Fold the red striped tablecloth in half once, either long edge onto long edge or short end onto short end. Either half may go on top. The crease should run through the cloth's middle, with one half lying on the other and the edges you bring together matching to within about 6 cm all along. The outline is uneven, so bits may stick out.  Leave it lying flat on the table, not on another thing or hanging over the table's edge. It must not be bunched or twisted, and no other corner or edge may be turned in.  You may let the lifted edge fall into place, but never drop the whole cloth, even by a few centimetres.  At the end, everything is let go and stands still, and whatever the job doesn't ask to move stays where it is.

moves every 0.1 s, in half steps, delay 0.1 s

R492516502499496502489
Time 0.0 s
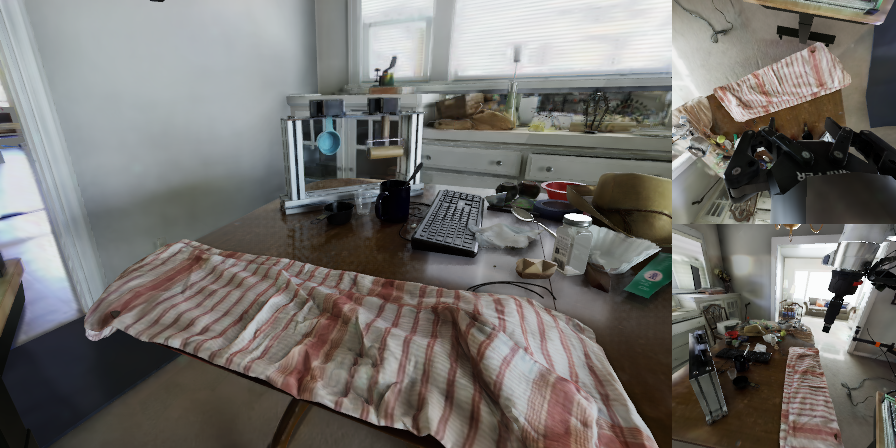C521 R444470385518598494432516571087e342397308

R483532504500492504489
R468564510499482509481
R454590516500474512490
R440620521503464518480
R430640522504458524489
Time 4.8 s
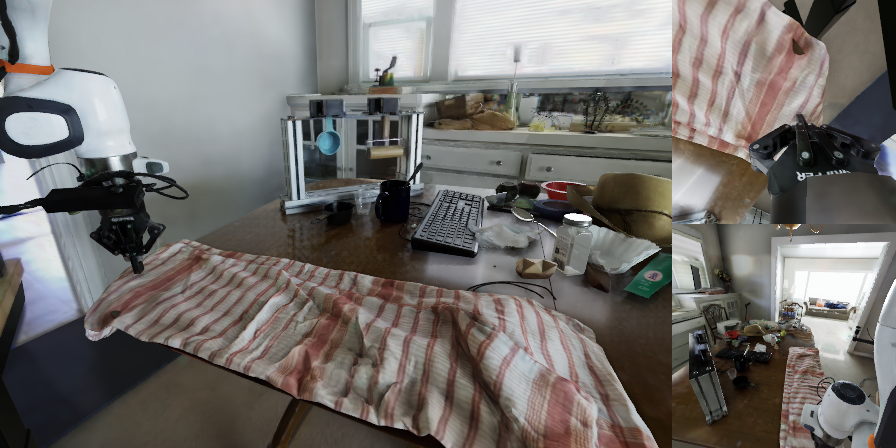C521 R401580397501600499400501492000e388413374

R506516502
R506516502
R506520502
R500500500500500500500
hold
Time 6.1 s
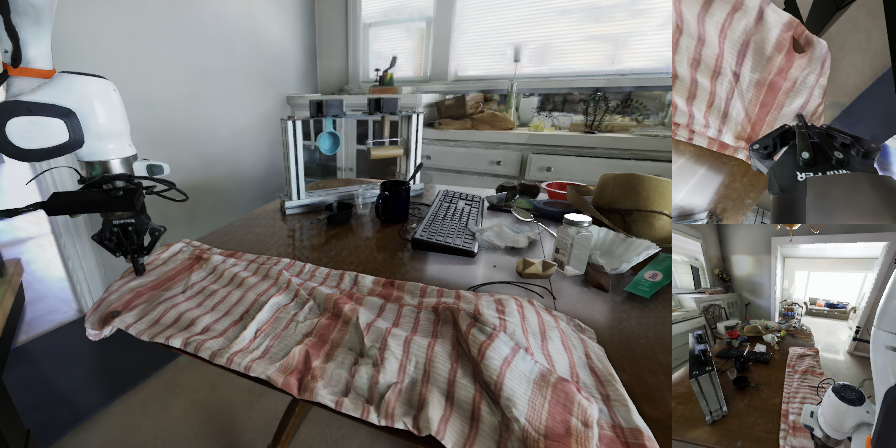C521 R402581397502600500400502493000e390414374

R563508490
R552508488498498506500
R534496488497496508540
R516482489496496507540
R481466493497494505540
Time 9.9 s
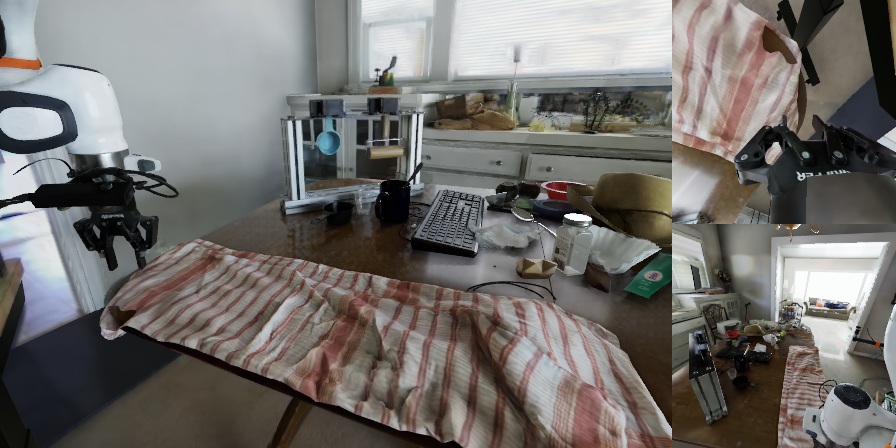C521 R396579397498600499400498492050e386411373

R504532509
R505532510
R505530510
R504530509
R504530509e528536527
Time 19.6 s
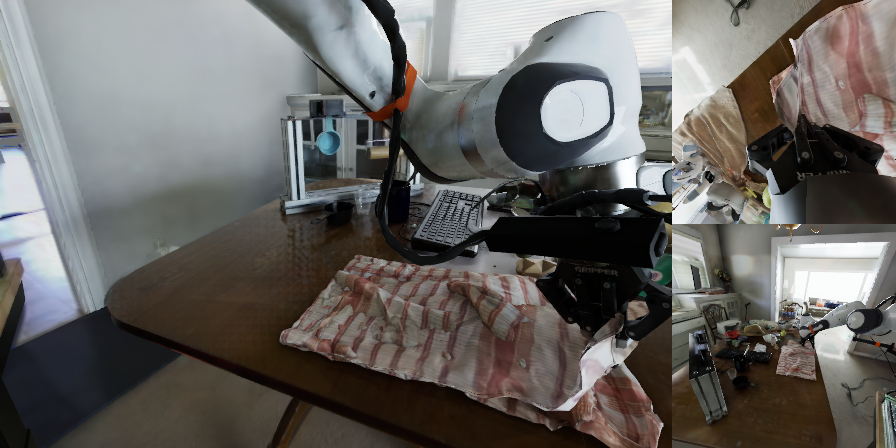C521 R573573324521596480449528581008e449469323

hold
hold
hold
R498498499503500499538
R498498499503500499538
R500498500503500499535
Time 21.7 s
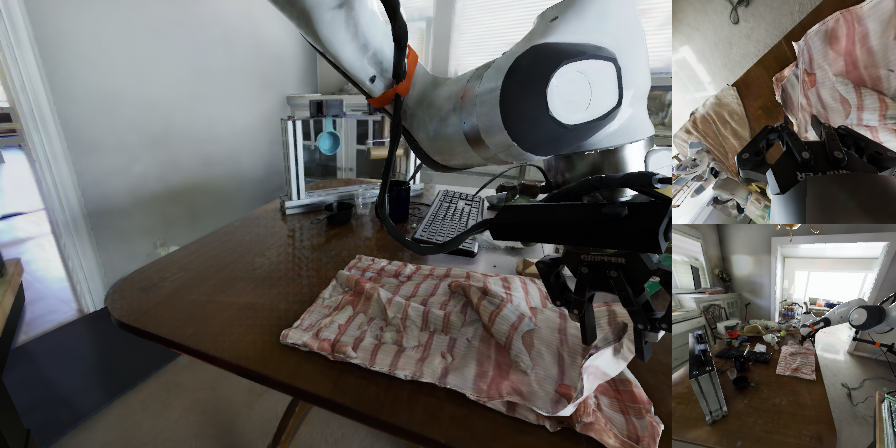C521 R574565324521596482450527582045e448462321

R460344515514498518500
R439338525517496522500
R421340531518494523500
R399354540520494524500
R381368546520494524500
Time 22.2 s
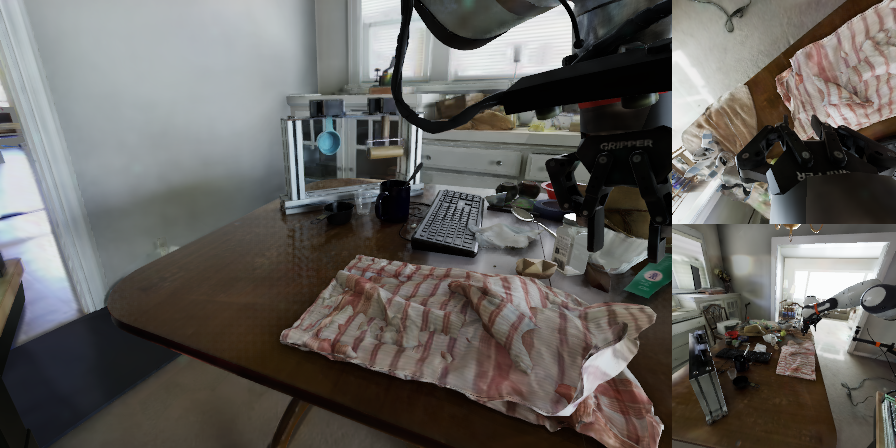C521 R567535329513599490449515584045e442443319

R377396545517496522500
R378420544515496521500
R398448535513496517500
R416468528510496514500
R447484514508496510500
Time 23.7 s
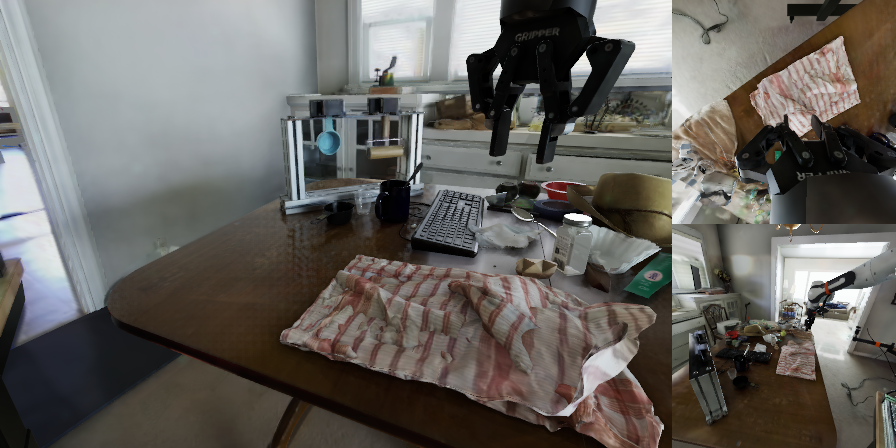C521 R545518337500600501446500584045e430421316

R503502502
R503504502
R503504502
R503506502
R505506503
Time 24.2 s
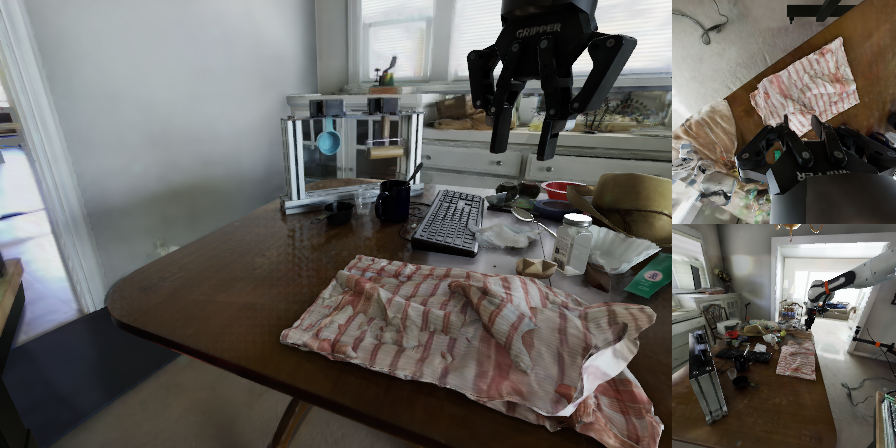C521 R545517337500600501446499584045e430422316

R503504502
R503502502
hold
hold
hold
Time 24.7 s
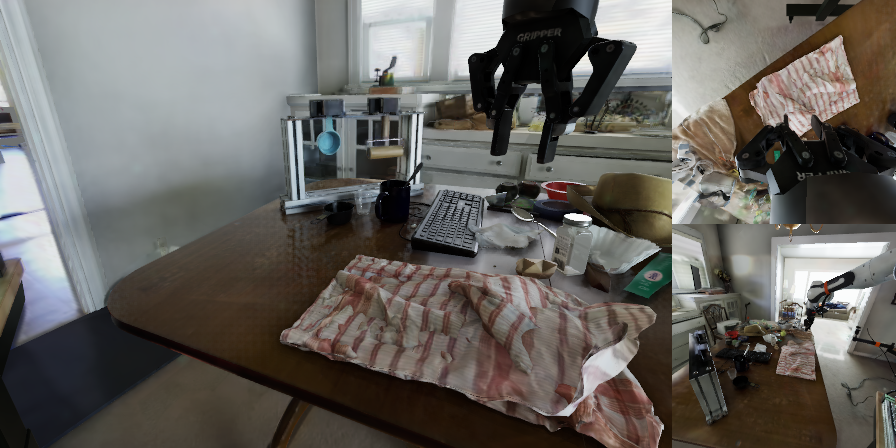C521 R545518338500600501446499584045e431422316

hold
hold
hold
hold
hold
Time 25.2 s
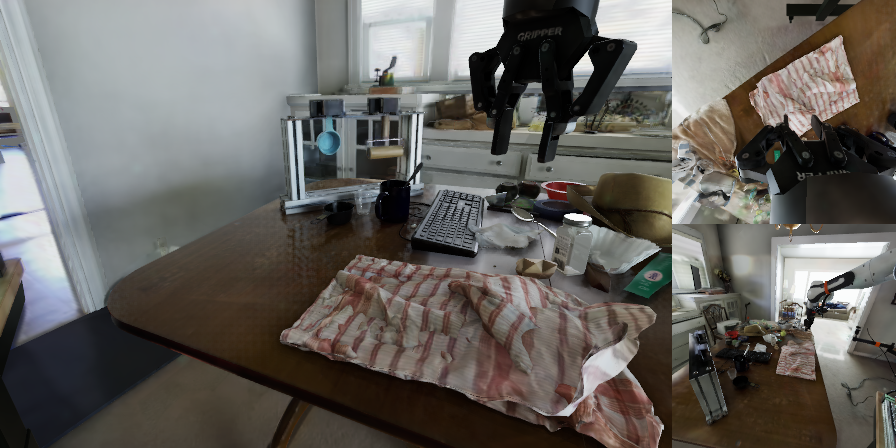C521 R545518338500600501446499584045e431422316

hold
hold
hold
hold
hold
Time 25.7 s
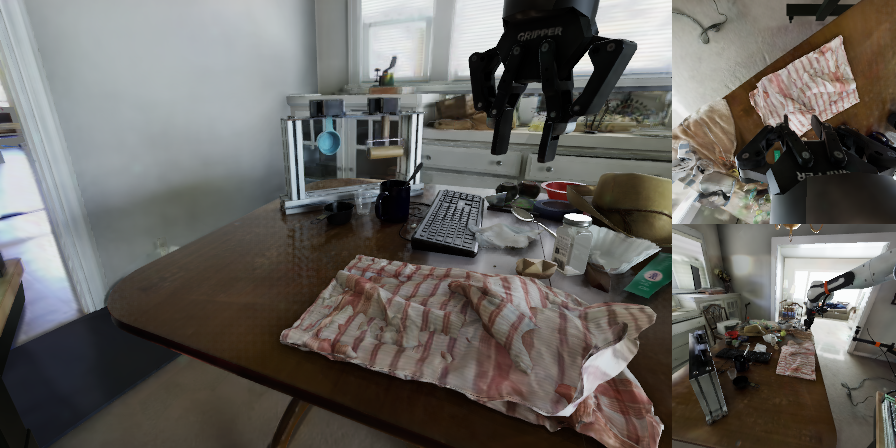C521 R545518338500600501446499584045e431422316

hold
hold
hold
hold
hold
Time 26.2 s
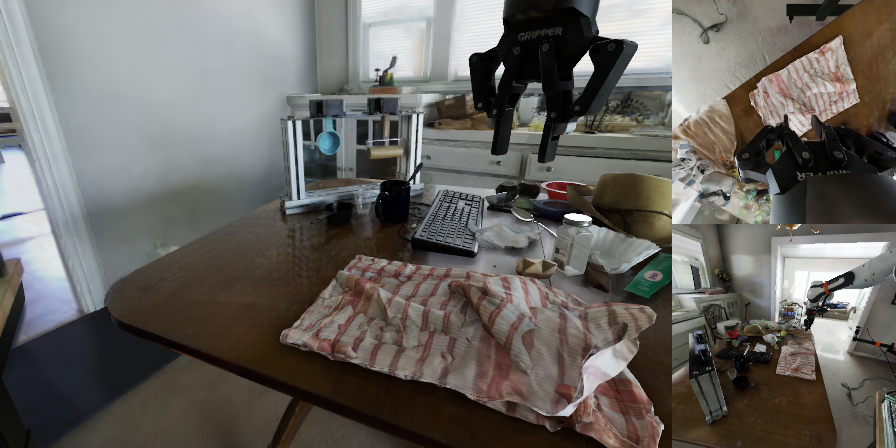C521 R545518338500600501446499584045e431422316

done
